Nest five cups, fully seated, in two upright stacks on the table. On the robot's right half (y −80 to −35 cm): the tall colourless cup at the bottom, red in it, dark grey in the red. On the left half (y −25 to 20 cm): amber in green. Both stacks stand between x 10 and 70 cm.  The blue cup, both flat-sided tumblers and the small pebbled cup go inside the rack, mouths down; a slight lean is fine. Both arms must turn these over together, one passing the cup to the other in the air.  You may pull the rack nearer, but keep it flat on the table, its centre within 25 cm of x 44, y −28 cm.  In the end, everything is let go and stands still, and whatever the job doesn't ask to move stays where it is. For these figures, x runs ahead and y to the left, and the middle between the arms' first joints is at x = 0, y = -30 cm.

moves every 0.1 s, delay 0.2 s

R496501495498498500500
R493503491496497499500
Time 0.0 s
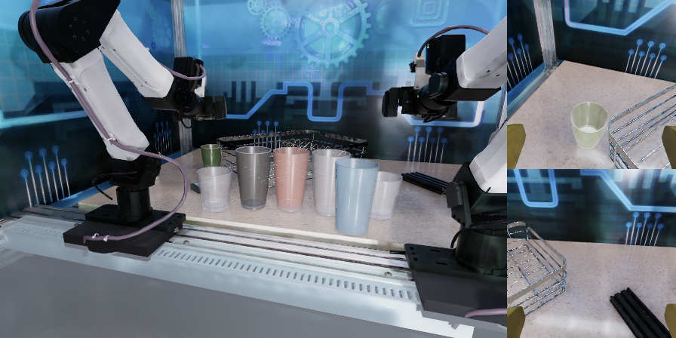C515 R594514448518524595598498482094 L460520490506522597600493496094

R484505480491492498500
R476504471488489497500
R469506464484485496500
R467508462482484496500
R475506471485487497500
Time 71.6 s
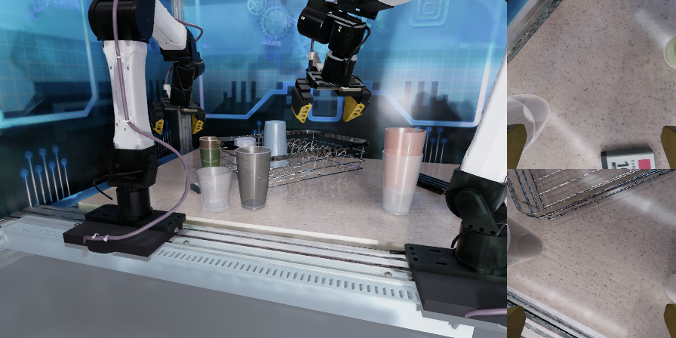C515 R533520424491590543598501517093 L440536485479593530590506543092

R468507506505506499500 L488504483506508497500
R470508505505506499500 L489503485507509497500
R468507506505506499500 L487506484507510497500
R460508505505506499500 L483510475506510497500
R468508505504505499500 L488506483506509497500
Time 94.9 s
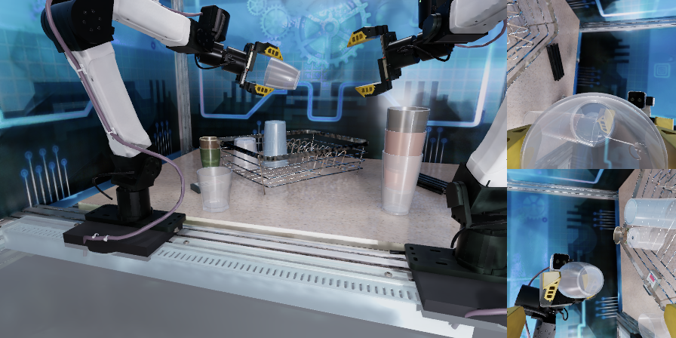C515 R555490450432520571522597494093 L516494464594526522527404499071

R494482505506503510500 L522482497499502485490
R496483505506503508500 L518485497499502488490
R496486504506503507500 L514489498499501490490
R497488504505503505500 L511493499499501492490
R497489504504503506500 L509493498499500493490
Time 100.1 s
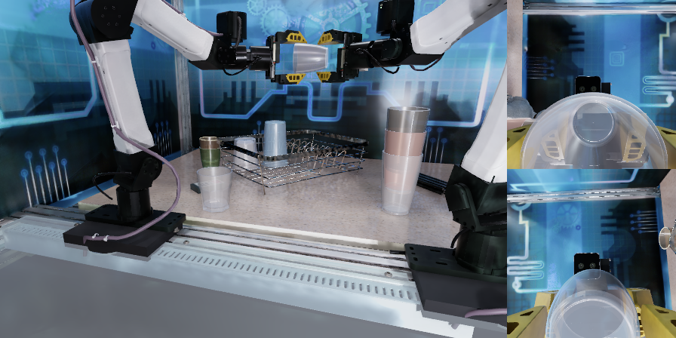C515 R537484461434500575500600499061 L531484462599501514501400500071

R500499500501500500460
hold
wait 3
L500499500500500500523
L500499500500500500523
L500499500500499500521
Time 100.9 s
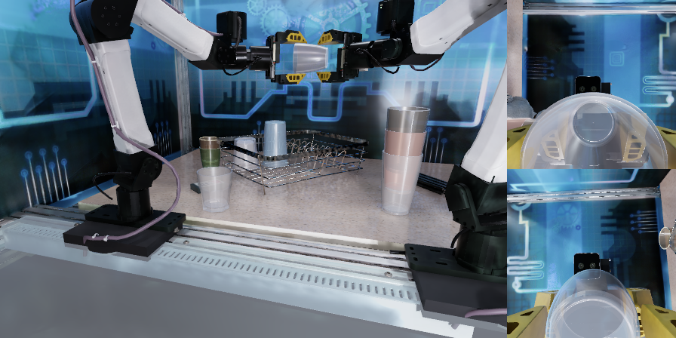C515 R537484461434500575500600499061 L531484462599501514501400500072

hold
R500503500
R500503500
R500503500
R500503500
R503503499 L494499502
R506503498 L488499504
R510503497 L479500507
R511503495 L472500507
R519505492499498498490 L462502507500501501500
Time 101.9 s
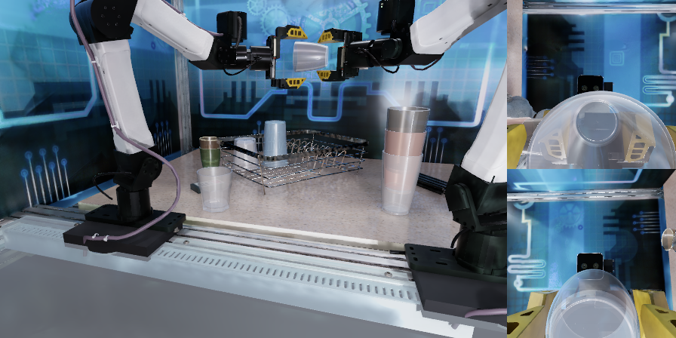C515 R537483461434499575500600501061 L531484462599501515500400500092

R525507488500496496490 L457505504500503502500
R519506487500496496490 L468506499500505502500
R509509486503491491490 L471513492501507506500
R498512486506486486490 L471520486503508510500
R491518489508483482490 L469527481504509514500
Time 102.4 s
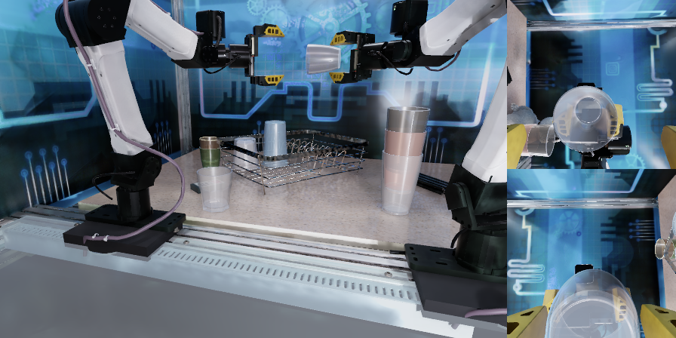C515 R546484462435500576503600503061 L517482469598500519500400497092

R488521494508483480490 L470530480506508516500
R483522498508483479490 L477533476505509517500
R481520499509482479490 L480535475505509517500
R479518498510482479490 L480533476505509517500
R478520498509482479490 L480529476506508516500
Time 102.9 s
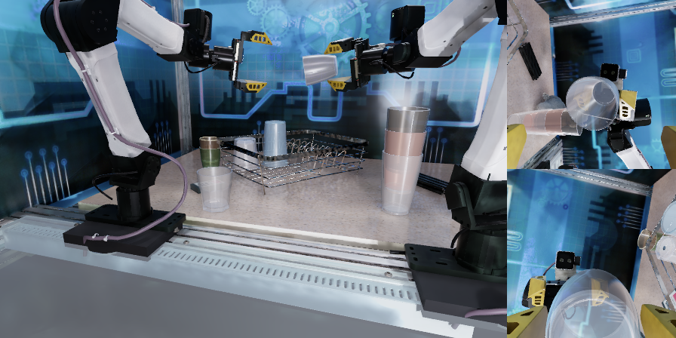C515 R542490462423508563524595518061 L507490464598515514517402487092

R476522497508481478490 L481525475507508516500
R476523496508481478490 L481522474508508515500
R477524495508481478490 L481521475508508515500
R477526494507481478490 L480523477507507516500
R477527493506481479490 L480524479507506516500
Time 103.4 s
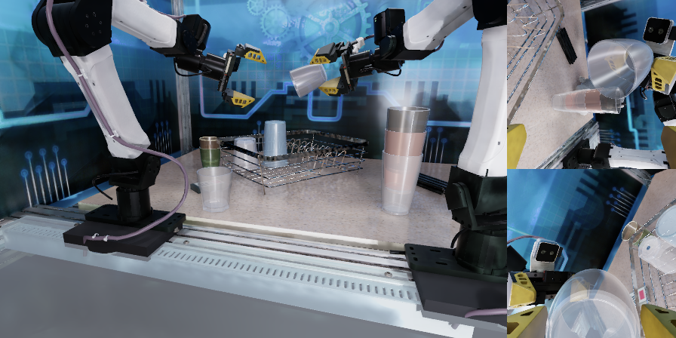C515 R535494465417519552542583536061 L501499458595531509533408476092

R478527493506481479490 L479524479507505516500
R480527492505481479490 L479523479508504516500
R481527492505482478490 L479522479508504516500
R482528492505483477490 L479524479507504516500
R483529491505483477490 L480526478506505517500
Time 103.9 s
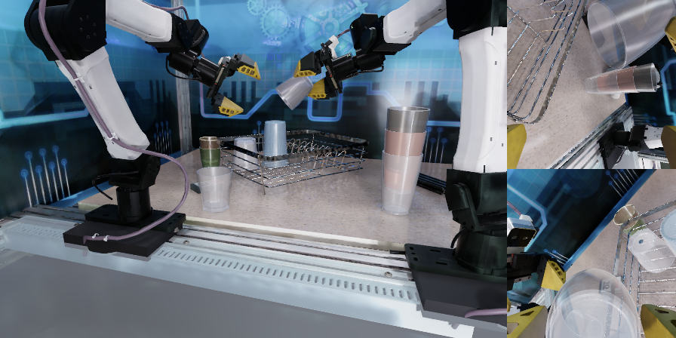C515 R526500467414534538551564557061 L495507451588547508547420463092

R484530491504483477490 L480528477506505517500
R486531492504484477490 L480531476505505517500
R487530491504484477490 L480532475504505517500
R488530490504484477490 L479533475503505518500
R488529490503484477490 L479533476504504518500
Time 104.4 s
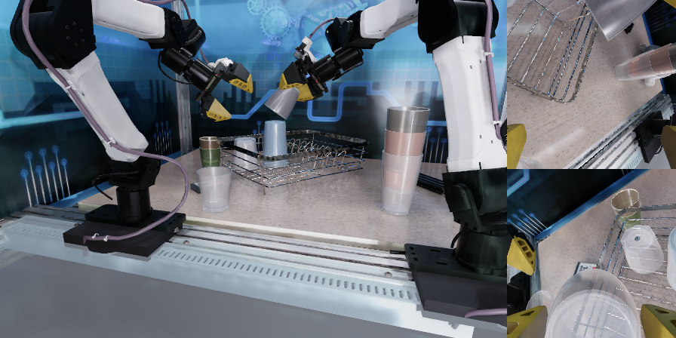C515 R517507470419552529552540576061 L489513446579561513558436449092

R488529490503484476490 L478533476504504518500
R489530490503484476490 L478533476504504518500
R490532489503484476490 L478532478504503518500
R492533488502485476490 L477533478504503518500
R493534489502485475490 L476533478504503518500
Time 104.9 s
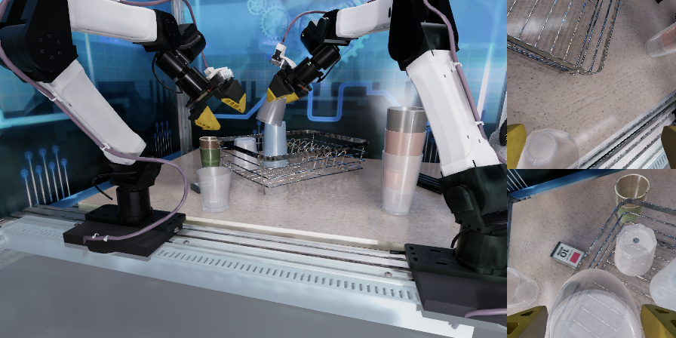C515 R509513473430567524543514589061 L483522440567573517565454439092

R494541489501486477490 L476532479504502518500
R496547488500488478490 L476532480504502519500
R502555486494492482490 L475532481504502519500
R506555488491495486490 L475531483504500518500
R508547488490498490490 L478526487502498515500
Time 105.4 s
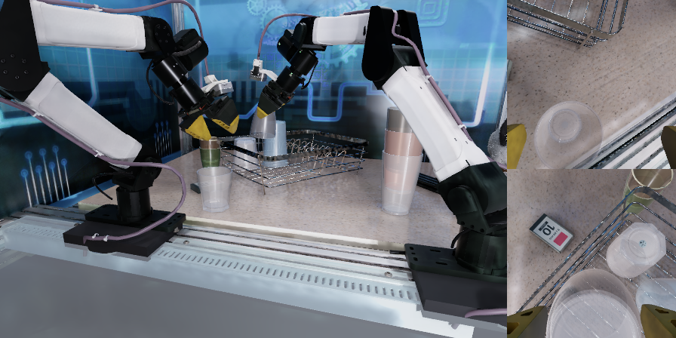C515 R503523474444580523528493596061 L478530433555581522566474430092

R507545489489499493490 L479523489501497513500
R505539491490500495490 L480521492500495512500
R503535493491500496490 L481522491499495512500
R503534492491500496490 L482520491499496511500
R503531491491500496490 L483517493499495509500
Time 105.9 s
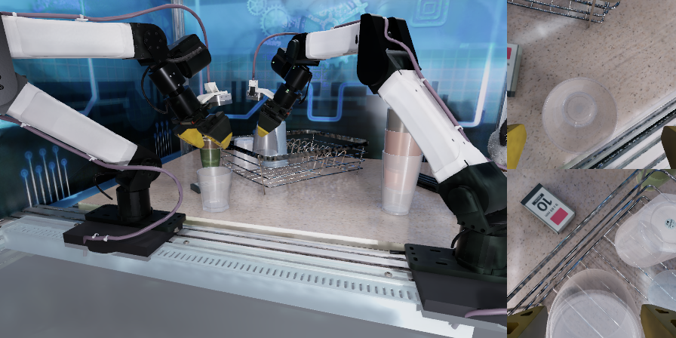C515 R504534473450585518525494597061 L474535428545585527564489424092

R504529490492500497490 L483516494499495508500
R504527489492500497490 L484516493498495508500
R504526489492500498490 L484516493498495508500
R503522490493500498490 L484516493498495508500
R503521490494500498490 L484516493499495508500
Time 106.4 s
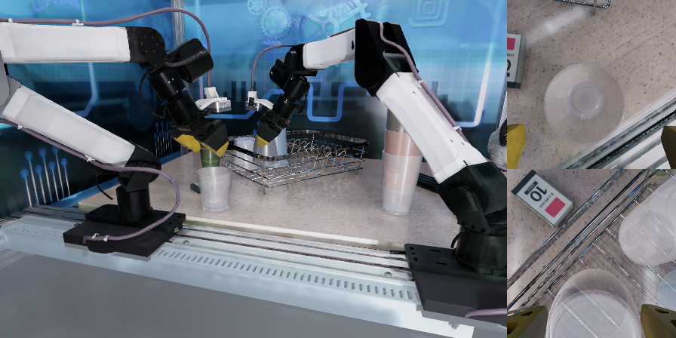C515 R504541474452586516525496597061 L472538427540587529564496423092

R504519489493500498490 L485515494498495507500
R504516489493500498490 L486513496498495506500
R503511489494500499490 L486511498497494505500
R503511489494500499490 L487511498497495505500
R504511488493500498490 L488511497497495505500
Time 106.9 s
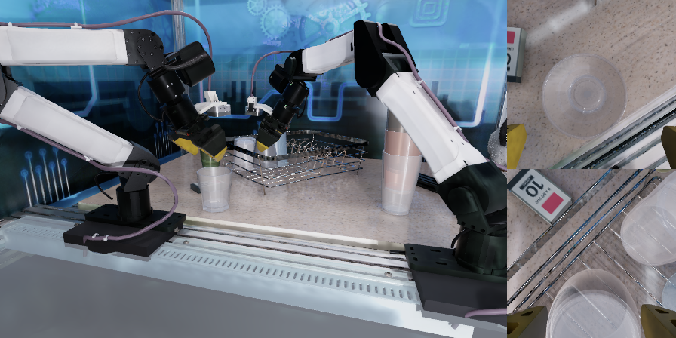C515 R504544474452586516525496597061 L470539425538587531564499423092

R504509488493500498490 L489511497497496505500
R504508488494500498490 L490509497497496504500
R504508489494500498490 L493505498498497502500
R504507489494500499490 L496502499
R502503492496500500490
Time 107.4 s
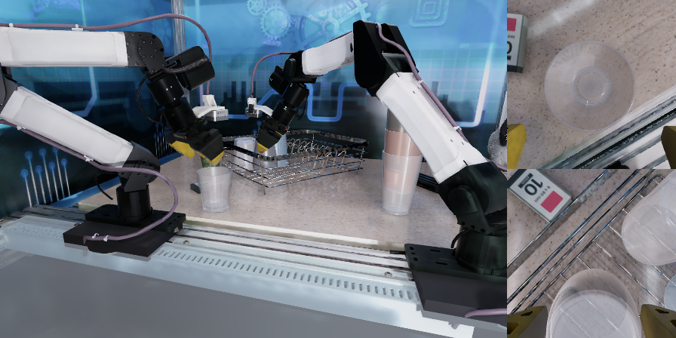C515 R504546474452587515525497597061 L468542425534589530566500425092

R501501495
R500499497
R499496499
R499496500
R499497501
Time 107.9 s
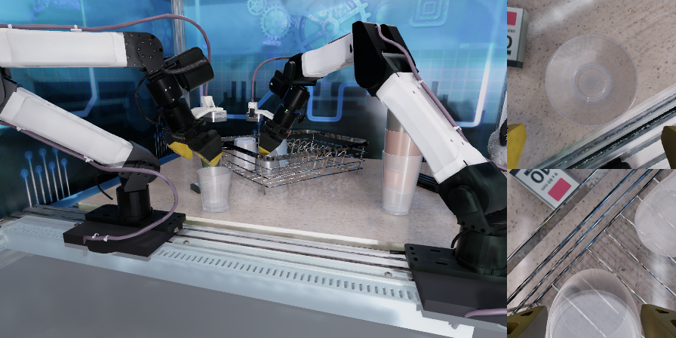C515 R505548471454588511525501597061 L467542424533590529567500425092

R500497501
R500497501
R500497501
R500497501
R500497501
R500497501
R500497501
R500497501
R500497501
R500498501
R500498501
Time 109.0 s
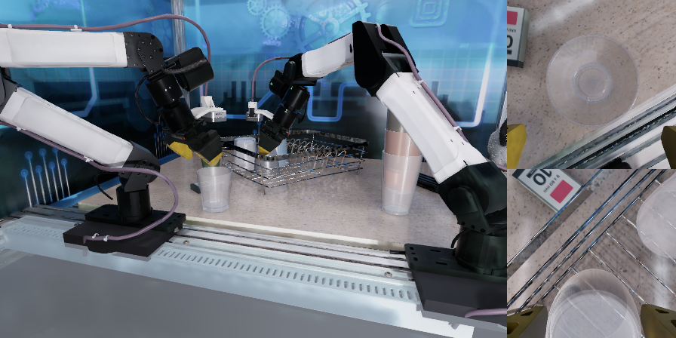C515 R505548471453588511525501597061 L467542424533590530567500426092

R500500504 L502506501
R501502506 L503512503
R501505507 L506519506
R500508508 L512520510
R499510508 L519519513502502497500
R499512508 L524517515502503497500
R499512508 L527513517502504496500
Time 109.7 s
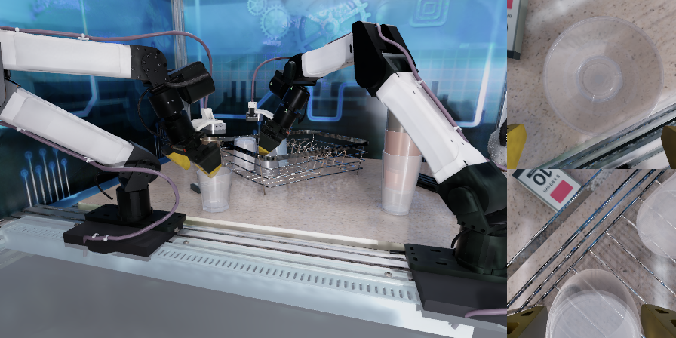C515 R505548471453588511525501597061 L466550426529591530569502428092

R499512508 L528509518502504495500
R499512508 L526504516502504494500
R499512508 L524502513502504495500
R499512508 L519499508502504495500
R500512507 L514498504501504496500
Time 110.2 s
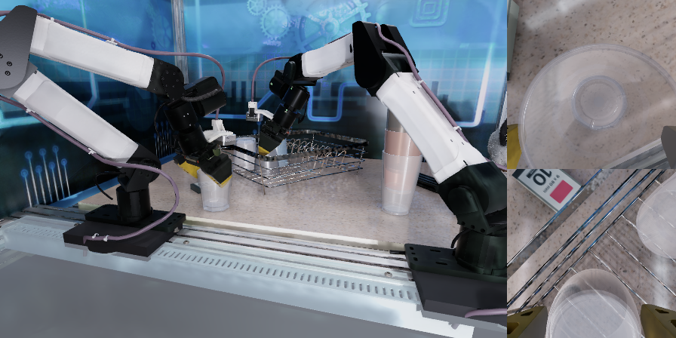C515 R504548471453588511525501597061 L471556431528591530569502428092

R500511505500499499515 L511498502501503496500
R499506503500499499515 L509499501500503497500
R499500502501499500514 L508499500500503497500
R499497501 L507499500500503498500
R499497500 L506499499500503498500
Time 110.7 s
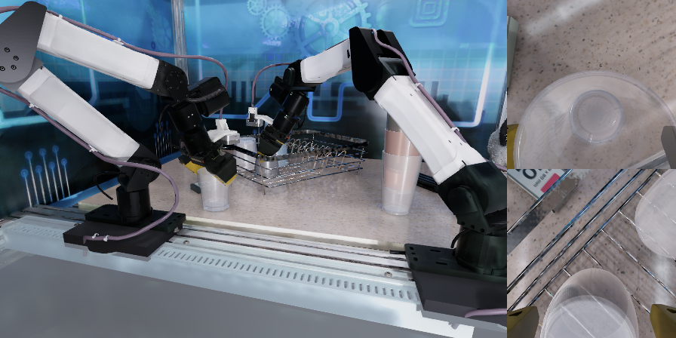C515 R505551473453588511525502597074 L474556433530590531569502428092

R500497500 L504500499
R500497500 L503500499
R500497499
R501492499
R502486498
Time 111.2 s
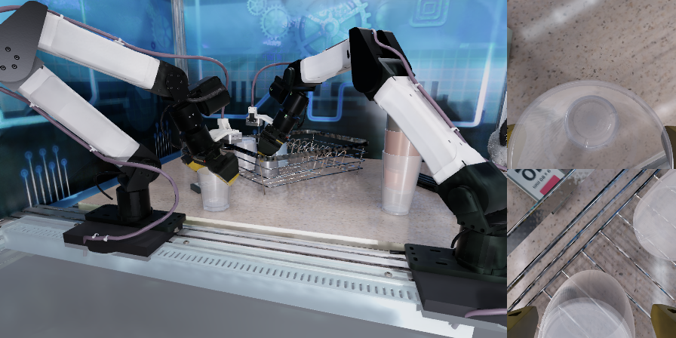C515 R504551473453588511525501597075 L476555433533589531567501426092

R504478497 L499500500500500501460
R507474494 L499500500500500501460
R511467491496501499500 L499500500500500501460
R514461489495501500500 L499500500500499501460
R515470487494502499500 L499500500500499500460
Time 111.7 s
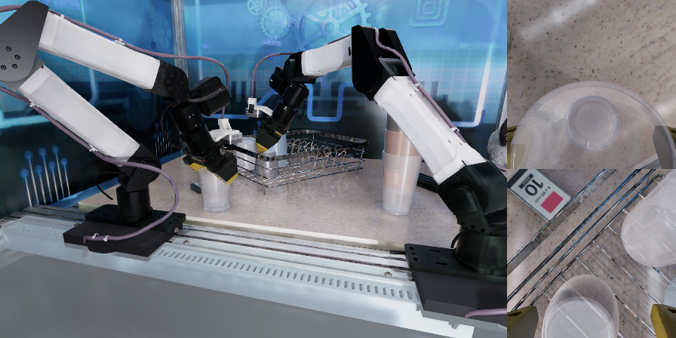C515 R504542475451586515525497597075 L476555433533590530567500426081

R520476482489505504506 L499492500
R523479478484509508506 L499485500
R520482479486509507500 L499485500
R520472480488511511500 L501470501
R516464479489513515500 L503459501499499498490
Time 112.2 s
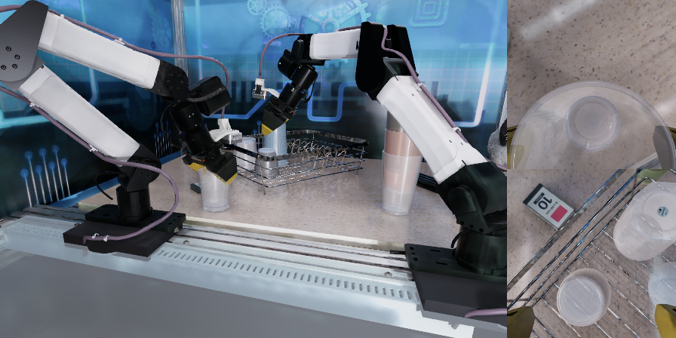C515 R508533475447584513529503596080 L475555432532590530567501426082

R511466482492511514500 L503460502
R510466488494512516506 L506460503497498494490
R509468491494513517506 L506463502493497493490
R508474490493512515500 L508464502493498492490
R510470491493513517500 L515462504492498488490
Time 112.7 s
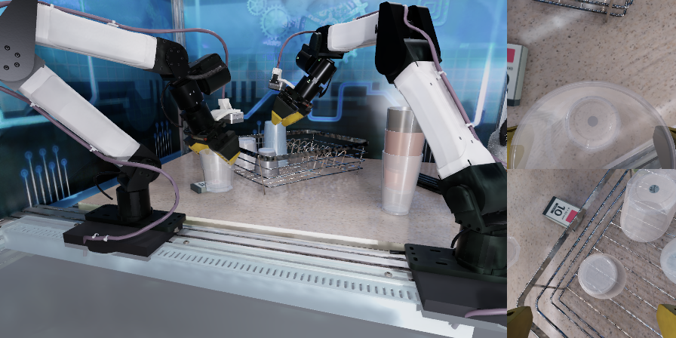C515 R515527469437577510541521589086 L477542434535589529569497428082

R512467490493515520500 L518463504490498484490
R514465487492517522507 L522462505488497482490
R515462488492518523507 L526461506488497479490
R514459491493518524505 L529461505487497478490
R513461491492517524500 L529462506487496477490
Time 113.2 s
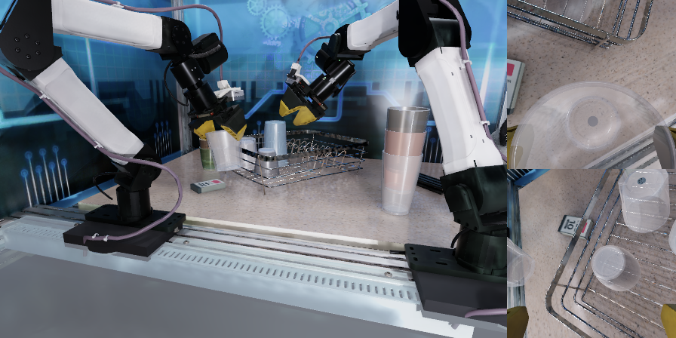C515 R521522466427567514550538578090 L482532438545586523571481433082

R513463491491517524500 L532459508488495475490
R514464490491517524500 L534457510488495474490
R514464489492517524500 L536456513489495473490
R515462489492517524500 L537455515490494472490
R515461490493517524500 L537454516490494472490
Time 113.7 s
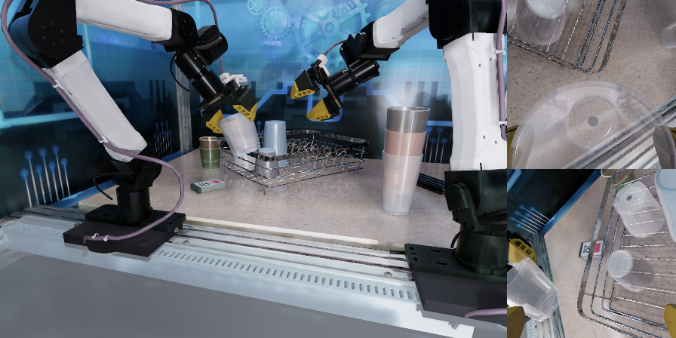C515 R528514463417550525554560559093 L490524441560579512569455443082

R516460491493517524500 L537452516490494472490
R516462491492517524500 L537450518490494471490
R517462491492517524500 L537449519491494471490
R517463490493517524500 L536448519491494471490
R518463490493517524500 L536447519491495471490
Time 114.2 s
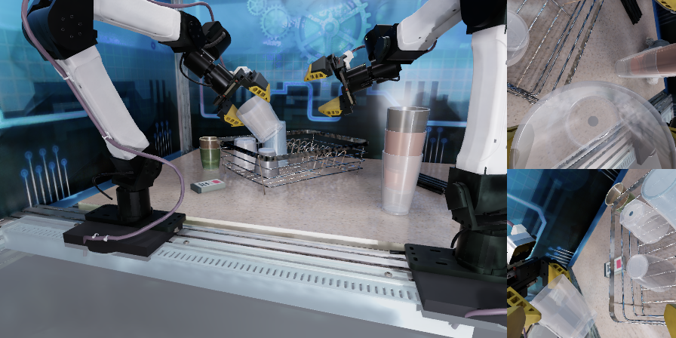C515 R535505460414531541546581535093 L502515446578562507559430461082

R519463490493517524500 L535446519491495471490
R520462490493517524500 L535446518491495471490
R522464491493518523500 L534446518492495471490
R523465491493520523500 L533448517492495472490
R524466492492521522500 L533450515491496472490
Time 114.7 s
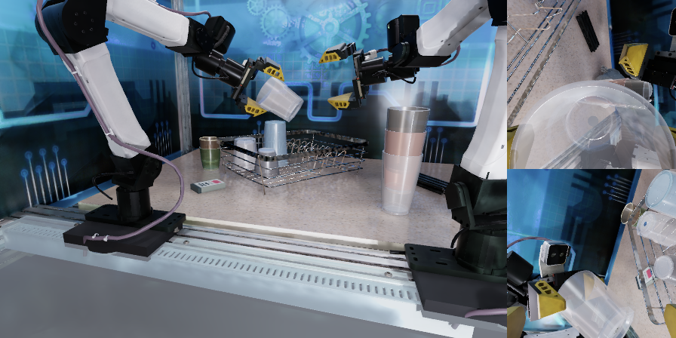C515 R541497456417516553529594518093 L512506453590543509544413476082

R525468492492521522500 L532452513490497473490
R522473494494518519500 L528455511492497475490
R518481496496515515500 L522458508494498478490
R515487498497512511500 L517462506497498481490
R513490498498510508500 L513466506498497483490
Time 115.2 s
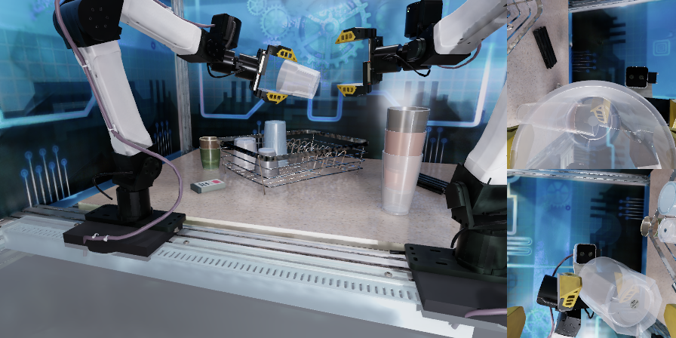C515 R547487453425505566509600503093 L523496459597522511523403493082

R512490498500509507500 L511471505499497486490
R510491497501508505500 L509474505500497488490
R508493497502507503500 L508476505500497489490
R507494497503506502500 L508476506500497489490
R507494497503506502500 L508476506500497489490
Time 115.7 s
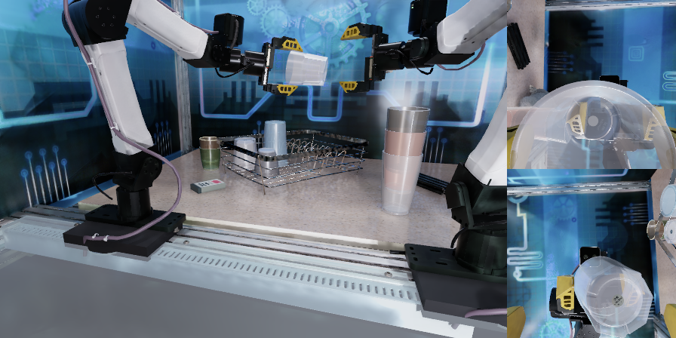C515 R549486453429503571502600498093 L528490461599510512510401500082

R506494496503505502500 L506477505501497490490
R505494497503504501500 L504478503503497492490
R504494499503503501500 L502478502504498493490
R503497500 L502480501504498493490
L501480501504498494490
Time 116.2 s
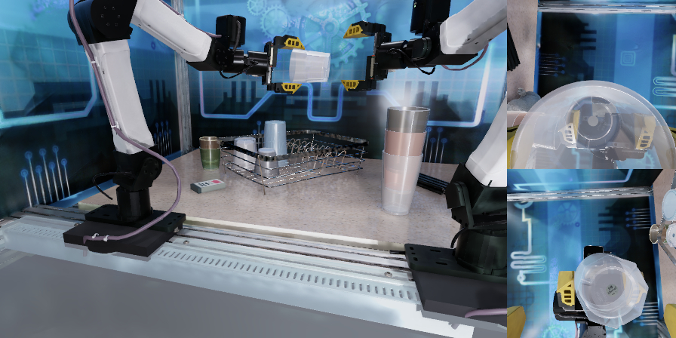C515 R551484452432501573500600499093 L529489462599507513507400503082

L501481501504498494490
L501483501503499495490
L501485500503499495490
L500488500502500497490
L500492500
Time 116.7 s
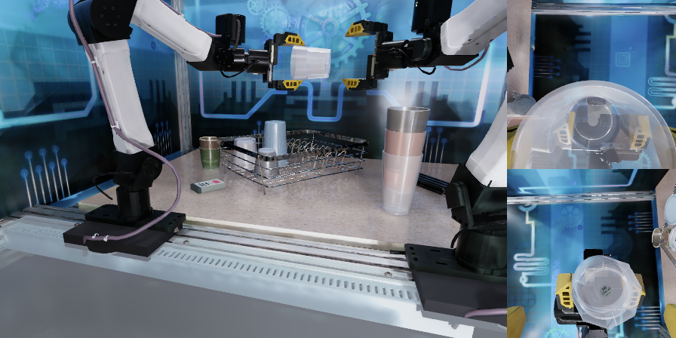C515 R551484452433500574500600500093 L530487462599503514503400502082

L500495500
L500495500
L500495500
L500497500
hold
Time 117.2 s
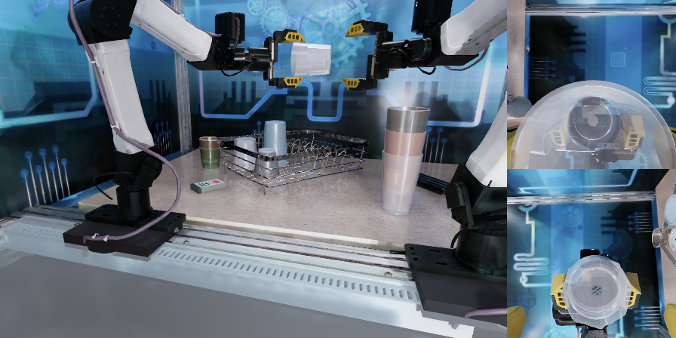C515 R551484452433500574500600500093 L530485462599501515501400501082

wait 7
R495500503
R491500505500501499500
R484499509500502499500
R479498513500504499500
R477498516500504499500
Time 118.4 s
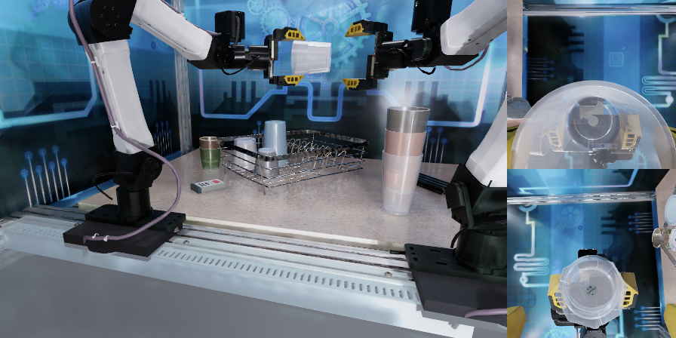C515 R551484452433500575500600500093 L530484462599501515501400500082

R480497519500504499500
R487495519501504499500
R489492518502504499500
R490491516502503499500
R489491515502502499500
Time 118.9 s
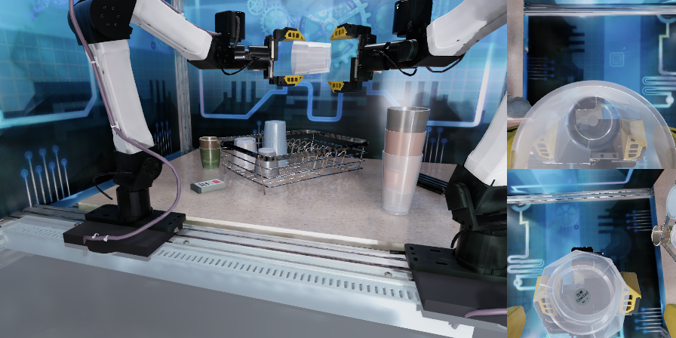C515 R543486455435502576500600498093 L530484462599501515501400500082

R489492514
R491493512
R491494512
R491492513
R490492513503501500500
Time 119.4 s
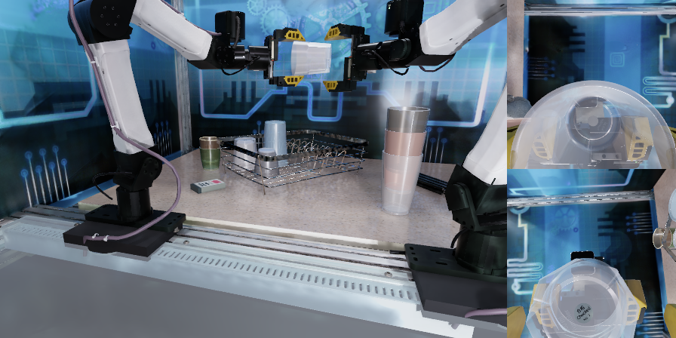C515 R541486458435502576500600497093 L530484462599501515501400501082

R491492512503501500500
R493492510503501500500
R495490508503501500500
R495489508504501500500
R495489507504501500500
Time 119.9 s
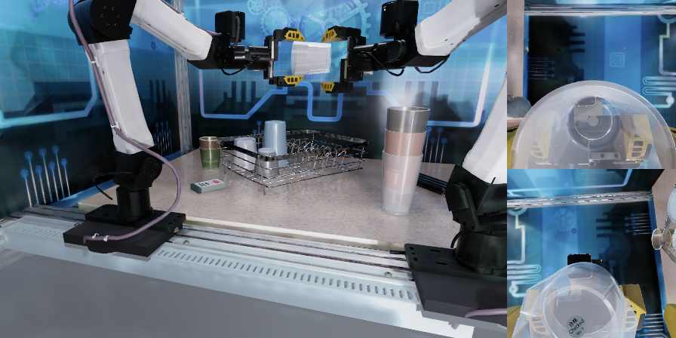C515 R539486459436503577500600497093 L530484462599501515501400501082

R495489507504500500500
R496491506503500500500
R498494504
R499498502501500499460
R499500501500500499460
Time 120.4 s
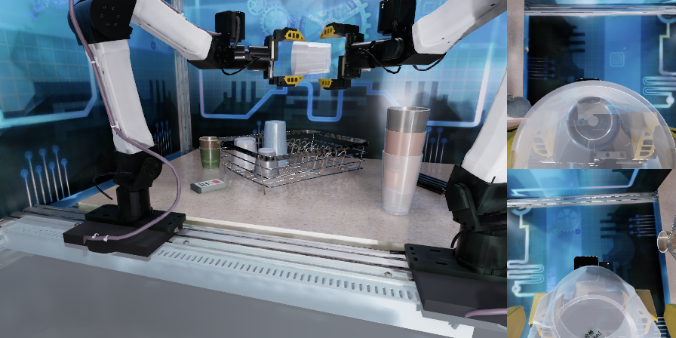C515 R538484461436501577500600499093 L530484462599501515501400501082

R499501500500500499460
R499500500500500500460
R500500500500500500460
R500500500500500500460
hold
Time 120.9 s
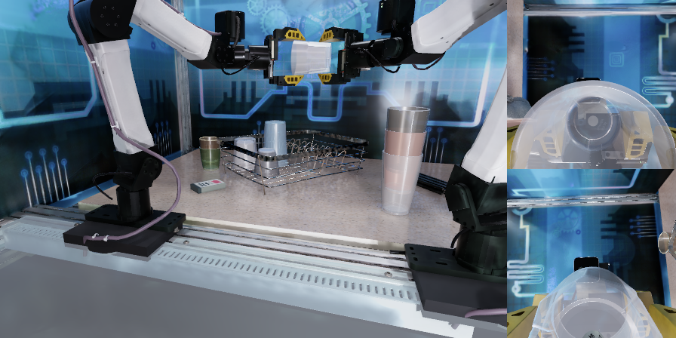C515 R538484461436501577500600499071 L530484463599501515501400500082

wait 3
L500501500500500500514
L500501500500500500512
L500501500500500500511
hold
R501498499
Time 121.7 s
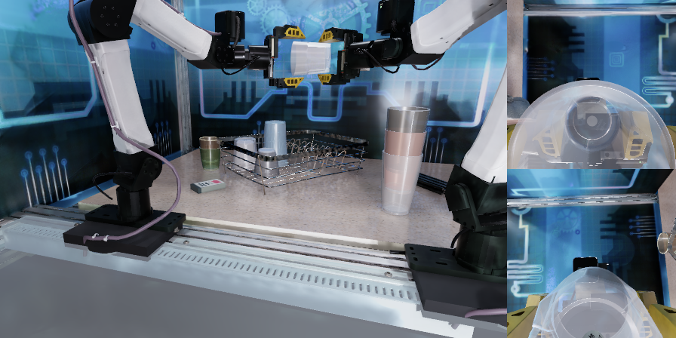C515 R538484461436501577501600499071 L530484463599501515501400500092

R501498499
hold
R501498499
R504498498 L494501502
R506498497 L488501503
R509499496 L481501504
R511499494 L474501505
R519500493500499498490 L465501506500500500500
R524502490500498496490 L460502506
R520502488500497496490 L467503503
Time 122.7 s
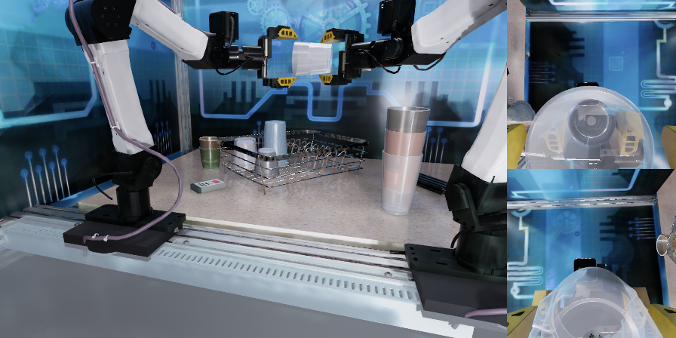C515 R541484462437501578501600499071 L523484467598500517500400500092

R512507488500494492490 L470504508499499501500
R505512490499492488490 L472505512498496501500
R503516493499491484490 L467505520498492501500
R502510495499492487490 L475506514498494501500
R498512499499492485490 L477507516498492501500
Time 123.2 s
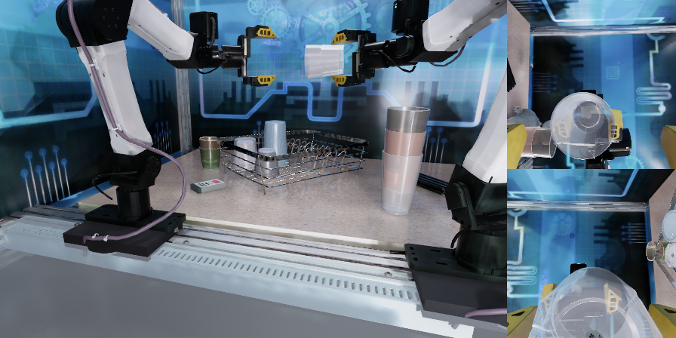C515 R547485461436505577509600500071 L512483474597500523500400498092

R495520503498491483490 L477507519497490500500
R495524504496492483490 L477507520497490500500
R493529505496491480490 L480507520498490500500
R490530504496490478490 L484507517497491500500
R488530506496489475490 L489506513497493500500
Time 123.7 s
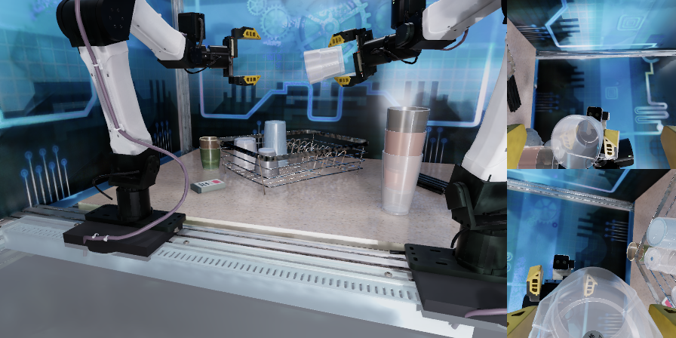C515 R547487463433516573527596504071 L503483482594500534500400498092

R486532506496488473490 L492507510498494500500
R486535505495488472490 L495507507498496500500
R488537504495489472490 L496506506498496500500
R490539504495490471490 L497506506498497500500
R491539503495490471490 L497507506497497500500
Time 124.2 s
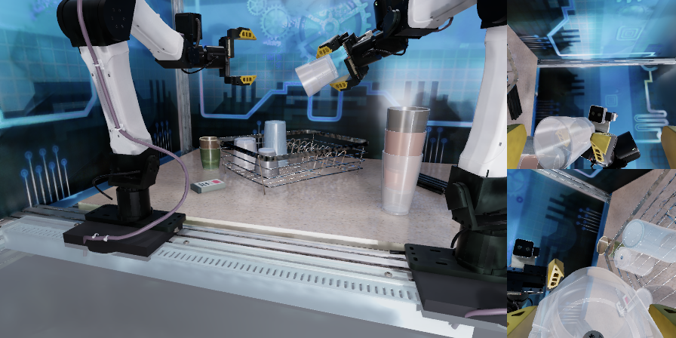C515 R542492469433535566553584510071 L500483484592499538500400498092

R491537504495490471490 L497507505498497500500
R492537503494491471490 L498506504498498500500
R493536503494491471490 L499505503
R494537502494491471490 L500502501
R495537502494491470490
